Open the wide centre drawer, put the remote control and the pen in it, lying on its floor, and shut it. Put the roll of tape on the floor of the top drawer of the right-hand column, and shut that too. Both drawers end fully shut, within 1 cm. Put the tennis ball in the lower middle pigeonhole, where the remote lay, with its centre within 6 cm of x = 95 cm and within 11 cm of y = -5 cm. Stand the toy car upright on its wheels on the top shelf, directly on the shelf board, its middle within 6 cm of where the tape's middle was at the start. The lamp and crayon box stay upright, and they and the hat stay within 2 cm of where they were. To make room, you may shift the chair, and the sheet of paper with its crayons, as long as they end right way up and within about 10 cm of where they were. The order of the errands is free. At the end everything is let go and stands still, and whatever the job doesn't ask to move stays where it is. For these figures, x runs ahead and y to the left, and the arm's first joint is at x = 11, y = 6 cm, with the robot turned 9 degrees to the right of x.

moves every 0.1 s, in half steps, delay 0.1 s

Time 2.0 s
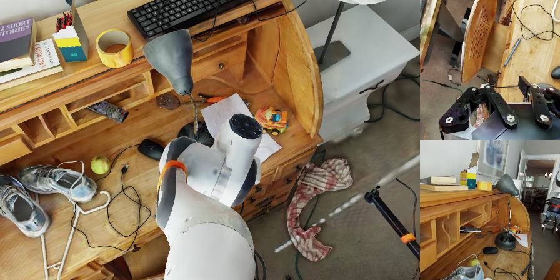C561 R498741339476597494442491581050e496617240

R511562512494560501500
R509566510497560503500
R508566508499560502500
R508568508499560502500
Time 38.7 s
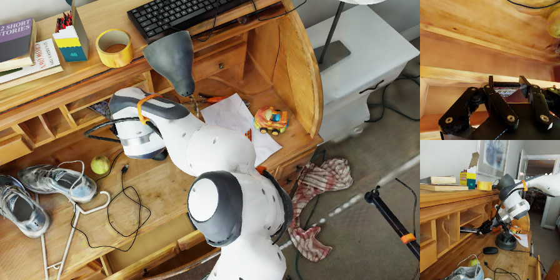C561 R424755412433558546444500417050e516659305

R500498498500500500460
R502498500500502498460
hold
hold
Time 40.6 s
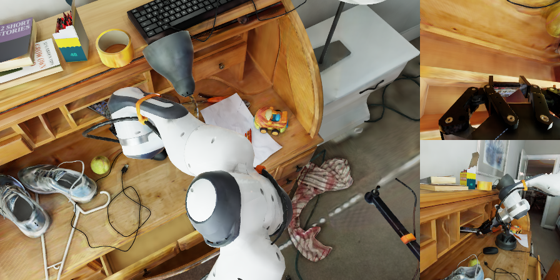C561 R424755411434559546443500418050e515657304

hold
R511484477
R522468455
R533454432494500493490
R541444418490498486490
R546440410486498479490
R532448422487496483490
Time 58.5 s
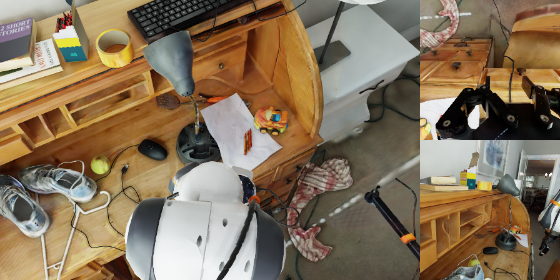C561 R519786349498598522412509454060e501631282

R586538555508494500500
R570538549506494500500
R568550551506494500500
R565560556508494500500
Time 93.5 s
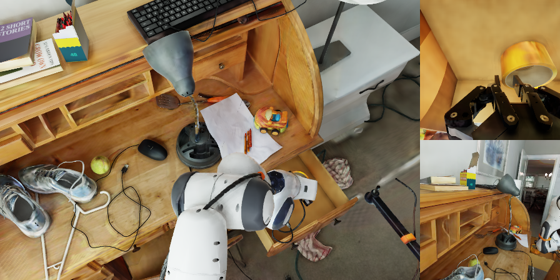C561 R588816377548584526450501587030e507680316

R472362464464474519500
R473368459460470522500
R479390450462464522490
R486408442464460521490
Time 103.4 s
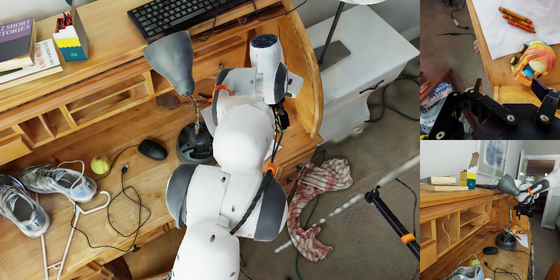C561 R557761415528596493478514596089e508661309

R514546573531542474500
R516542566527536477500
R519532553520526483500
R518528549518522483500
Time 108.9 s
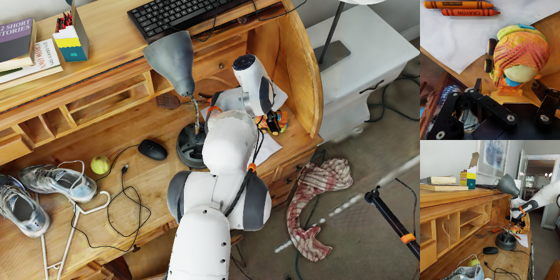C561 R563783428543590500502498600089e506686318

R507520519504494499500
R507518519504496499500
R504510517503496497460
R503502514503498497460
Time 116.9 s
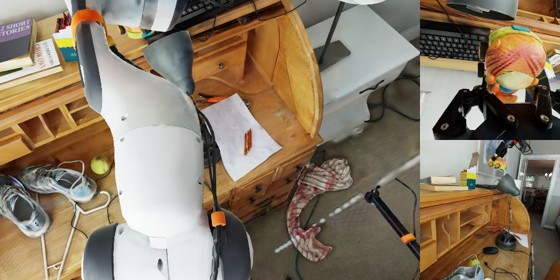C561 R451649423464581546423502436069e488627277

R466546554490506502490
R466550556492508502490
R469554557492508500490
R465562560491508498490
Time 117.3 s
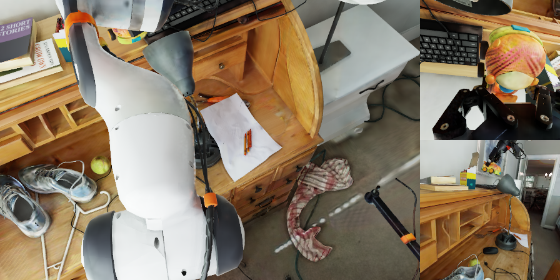C561 R444658426465584542424500435069e486630283

R473550556492508500490
R476554553491510498490
R483552549489510499490
R488552542489510499490
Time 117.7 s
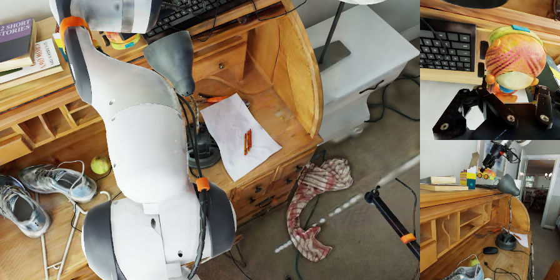C561 R438667430467586538424499436069e483635289

R491542537491508498490
R496538534491508498490
R499532529491508498490
R502526526491508498490
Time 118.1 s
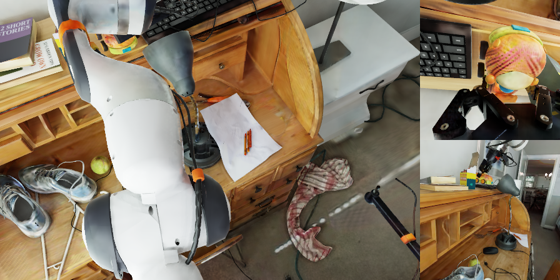C561 R436673432468588536424498435069e482638293

R504524526494508500490
R504520524494510500490
R504520524494510500490
R503520522494510500490
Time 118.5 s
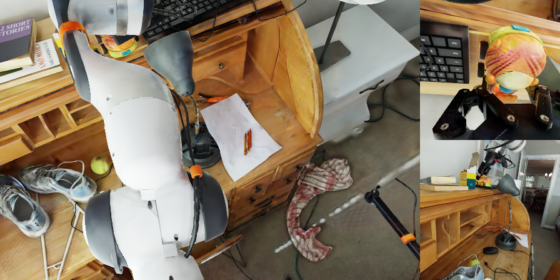C561 R435677432469589533424497436069e481640295

R503520522493508498490
R506516523496508499490
R508510523496508499490
R510506522496508501490
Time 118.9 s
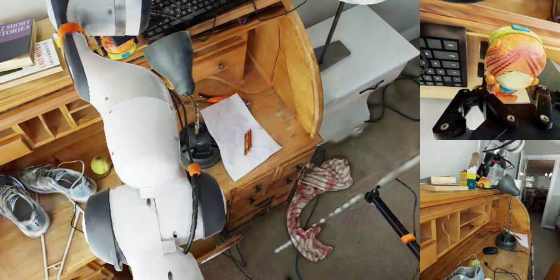C561 R434679433470590532424497435069e481641296

R511502520498510500490
R511502520498510500490
R509502520498510500490
R507500519498506500490
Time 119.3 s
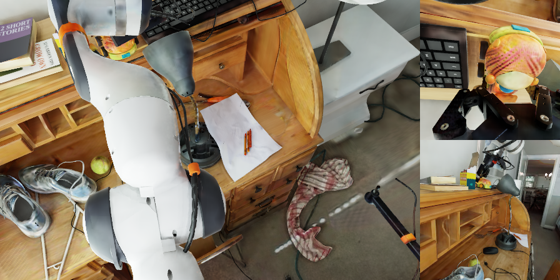C561 R435681433471590531422496437069e480642297

R504490517
R503484514
R502486510
R501486506
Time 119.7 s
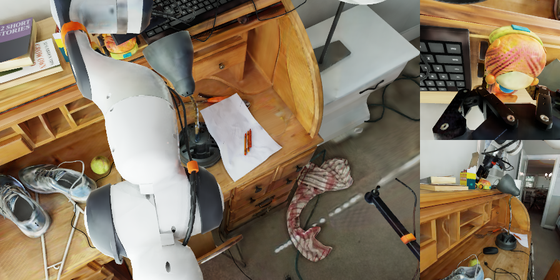C561 R435681435471591531421496438069e480644299

R498488500
R497492497
R499496496
R499500496
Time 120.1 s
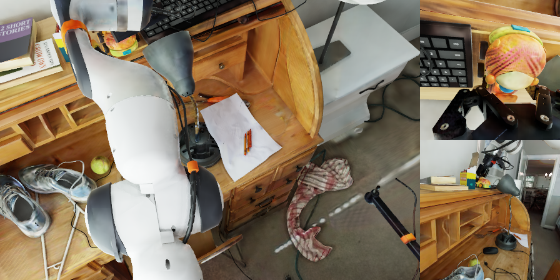C561 R435680436471590532421496438069e480645299

R501502496
R501502496
R501502496
R501502496
R501502496
R501502496
R501500496
hold
R501498498
R501498498
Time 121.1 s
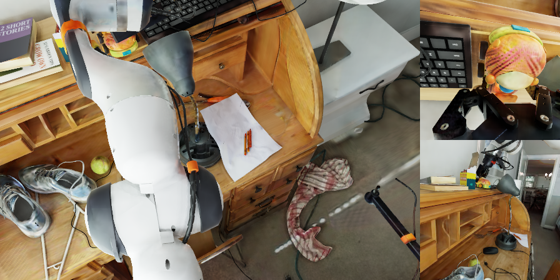C561 R435680435471590532421496438069e480645299

R501498498
R501498498500500500519
R502498500500500500519
R502498500500500500519
R502502501500500500513
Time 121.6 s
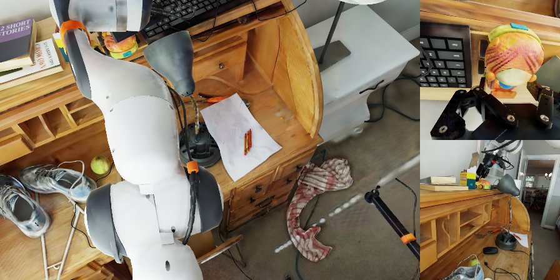C561 R435679435471590532421496438085e480644299

R502504501
R502506501
R500504502
hold
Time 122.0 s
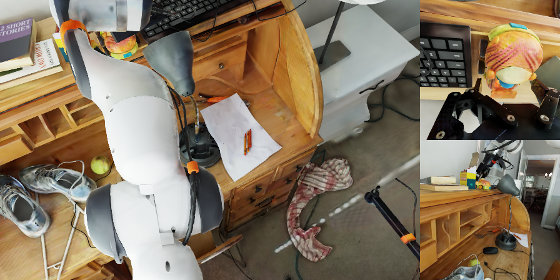C561 R435680435471590532421496438088e480644298

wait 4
R510470491
R522440482
R530414453500502500500
R532400428498504500500
R520418406496504501500
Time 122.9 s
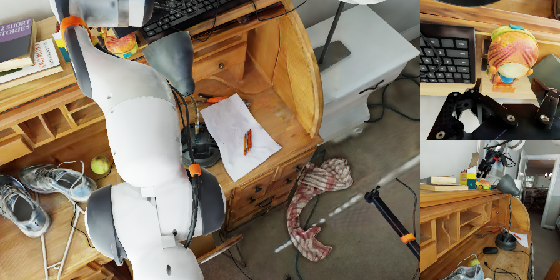C561 R438673433471590533421497439088e481642296

R506444391493506504500
R497470381491506504500
R495490404493506504500
R493502405493508506500
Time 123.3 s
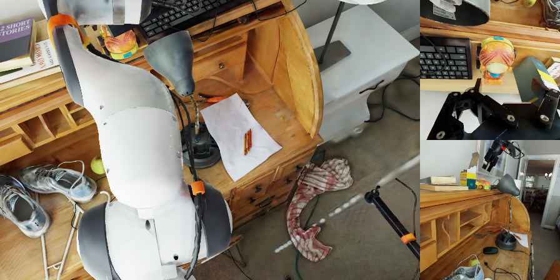C561 R440662421472591532420496441088e482632286

R490508403494510508500
R487510398494512508500
R488506418498510507500
R486524425498514507491
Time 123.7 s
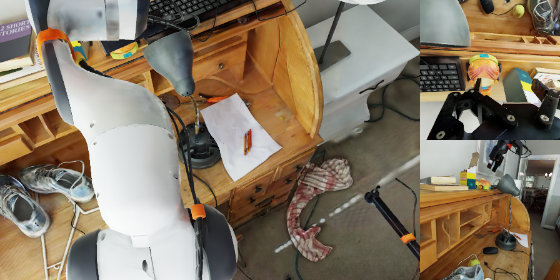C561 R439663407473592528417493444088e484625273

R481544431496516509491
R479562431492520510494
R481550447496516509500
R480554453496516509500
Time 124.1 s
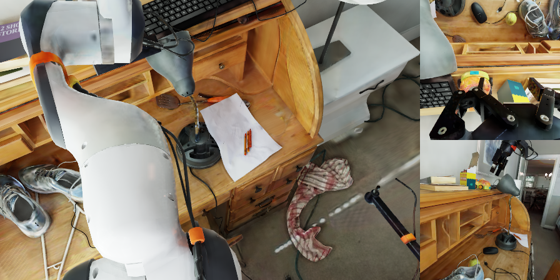C561 R438669399474593527414490449080e484622265

R479560456497518511500
R476570454495520512500
R481554466496518509500
R479558466496518509500
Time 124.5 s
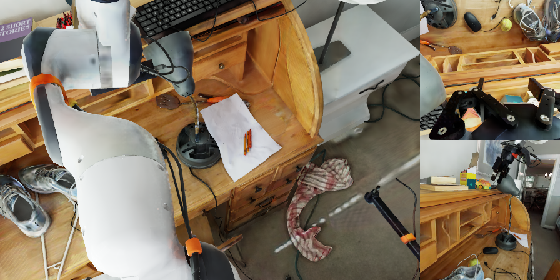C561 R436681392474593524411486457080e484620260

R478560468496518509500
R475570465495520512500
R477552473496516509500
R477556475496518509500
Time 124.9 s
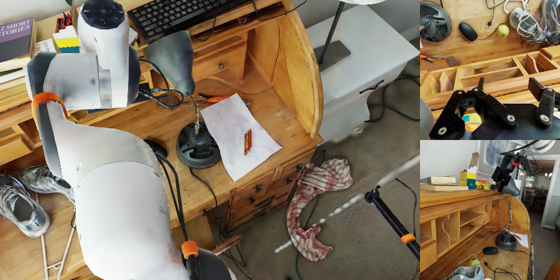C561 R434692387474594522408483465080e484619258

R476560479496520509500
R472570478495522512500
R475554483497516511500
R472558488496516509500
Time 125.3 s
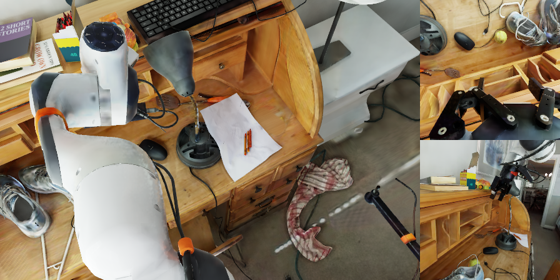C561 R432703383474594520406480473080e484619257

R470562495496518509500
R466576496496520509500
R467560502496516509500
R467566506496516509500
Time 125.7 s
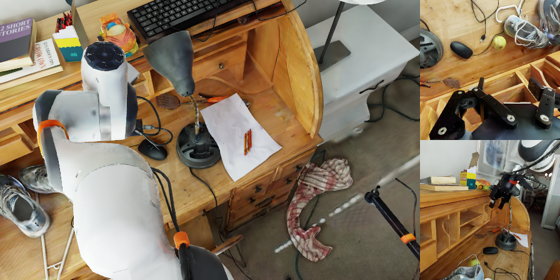C561 R430712381474595519405478479080e483620258

R466570513496518509500
R462580514496518509500
R467564514496516509500
R465568515496516509500
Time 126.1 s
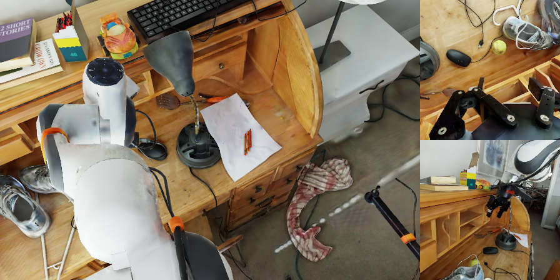C561 R427725380473595517404475487080e482621263

R463570517496518509500
R461580518494518510500
R465564517496516509500
R466568519496516509500
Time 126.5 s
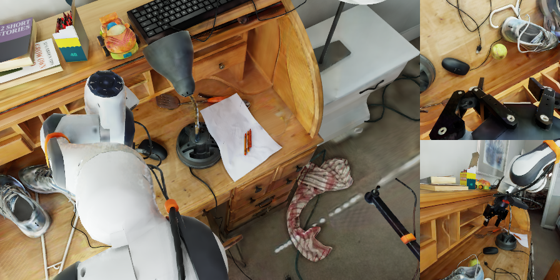C561 R424736379473595515404473493080e480624269

R464572519496518509500
R461582518494518510500
R466566519496516509500
R464570519496516509500
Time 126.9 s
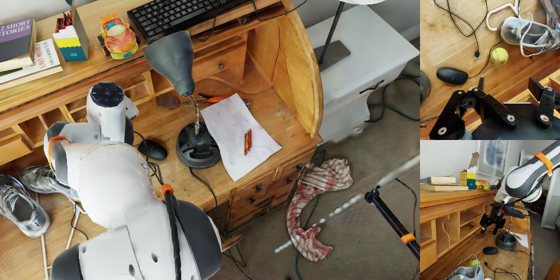C561 R421747379472595514404471500080e478627276

R462574522496518509500
R460578522496518509500
R463564524496516507500
R466560527496516507500
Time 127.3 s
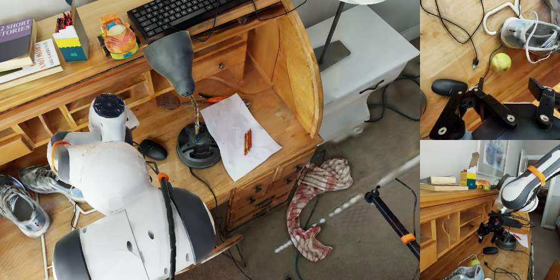C561 R418758379471595512405470507080e476631282

R466550529498514507500
R470544528498514507500
R472538528500512506500
R473532525500512506500
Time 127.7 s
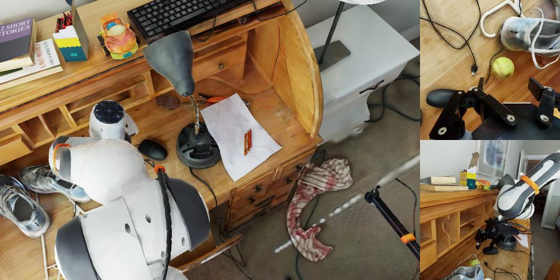C561 R416765379470595511406469511080e475635287

R476526527500512506500
R477522524500510506500
R477520524501510506500
R479520524501510506500e480522517
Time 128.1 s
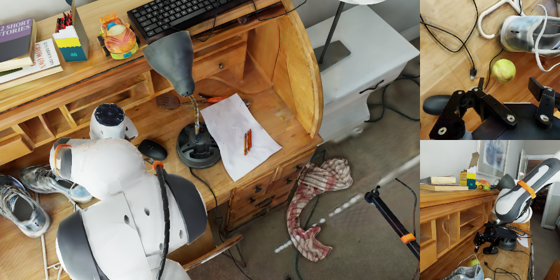C561 R415769380470595511406469514080e473637289

R479520522501510506500
R481516523501508504500
R485510524503504503500
R490506525
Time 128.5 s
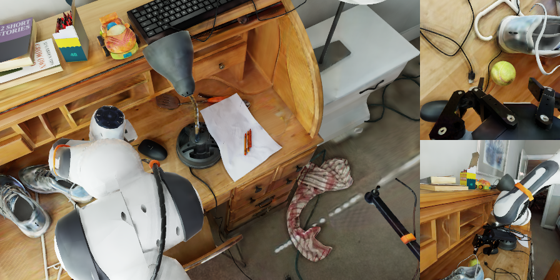C561 R413771379469595510407468516080e472638290

R492504525
R492502525
R492502525
R493504520
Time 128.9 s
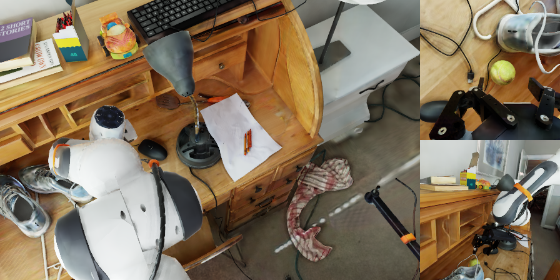C561 R413771380469594511407467517080e472638291

R495504514
R498504507
hold
hold
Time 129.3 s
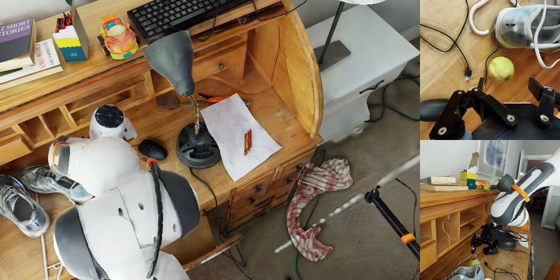C561 R412772383468594512408466517080e471640292

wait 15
R492526502
R485550506
R480566509
R477568514
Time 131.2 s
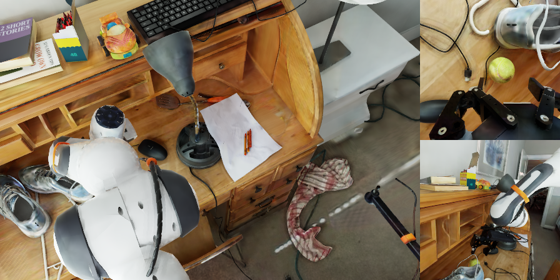C561 R412773382468594512407466517080e471641293

R476566518
R475558523
R475550525
R477544522
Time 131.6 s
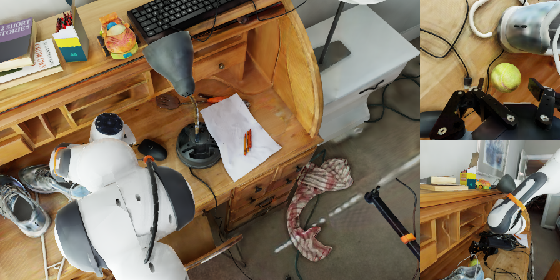C561 R410781382469594512407467517080e469645296

R479538522
R480532519
R482532519
R482532517
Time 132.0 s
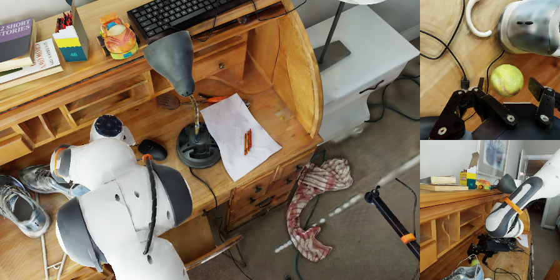C561 R409785383469594512407467517080e467648299

R482534517
R483528516
R485524516
R487518515
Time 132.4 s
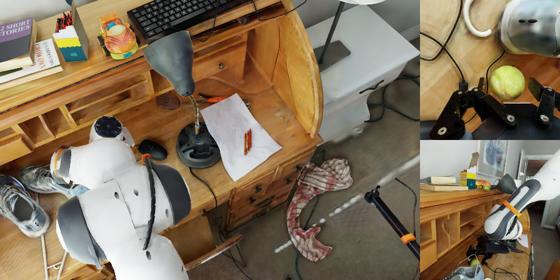C561 R408787383469594512407467517080e467650300

R489516513
R491514513
R491516513
R490514511
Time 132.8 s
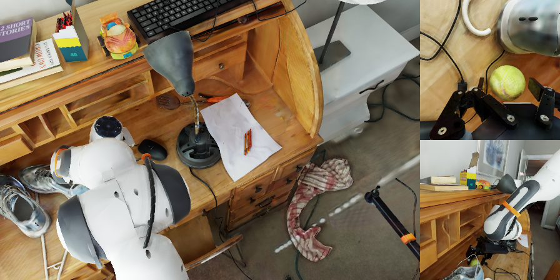C561 R407787384468594512407467517080e466651300

R492512508500500500460
R495506505500500500460
R497502503500500500460
R500498500500500500460
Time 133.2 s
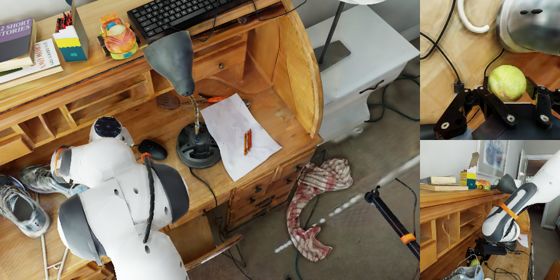C561 R406789385468594512407466517062e466652301

R501498498500500500460
R501498498500500500460
R501498498500500500460
R501498498
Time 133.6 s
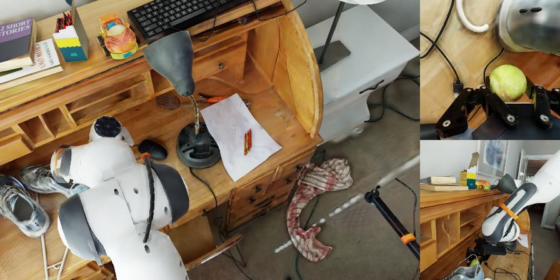C561 R406789385468594512407466517060e466653302

R501498498
R501498498
R501498498
R503498497
R503498497
R503498497
R503498497
R503498497
R503498497
R503498497
R503498497
R503498497
R503498497
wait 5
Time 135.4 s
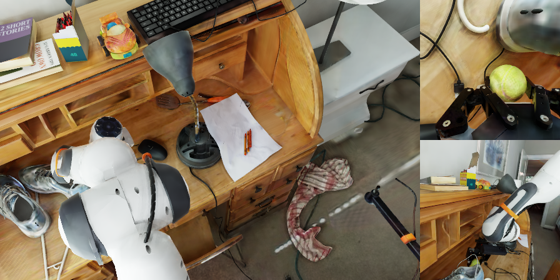C561 R406789385468594512408466517060e466652302

hold
hold
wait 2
R509466502
R521434501
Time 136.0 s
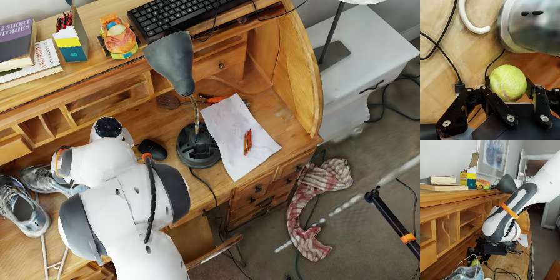C561 R407789385468594512408466517060e467651300

R534412504513498495490
R546402501523496492490
R547416497534492487490
R547434497544492485490
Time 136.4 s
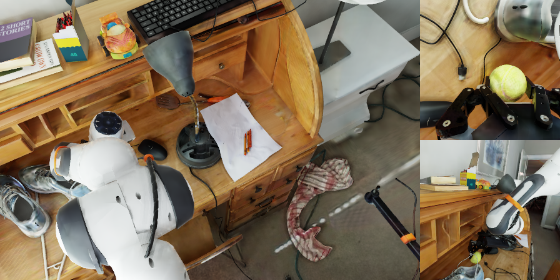C561 R410778388469593520407466514060e468645297

R545450497547490482490
R541458498551488481490
R538458503551488481490
R536454505551488481490
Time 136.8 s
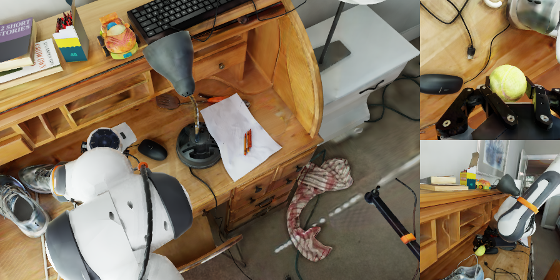C561 R416769388474588541404471503060e468639290

R537452509551486481490
R536450514551486481490
R533450518551484483490
R533450525550482486490
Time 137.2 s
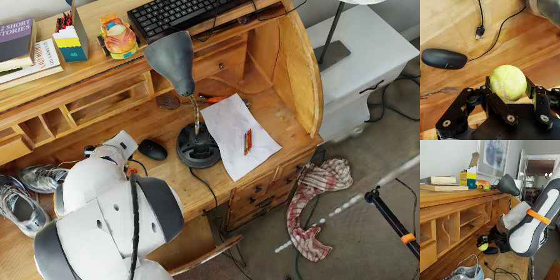C561 R421762390478576561403478491060e465639288

R527454533549476490490
R524460539549474492490
R526466547548472494490
R525470551549472496490
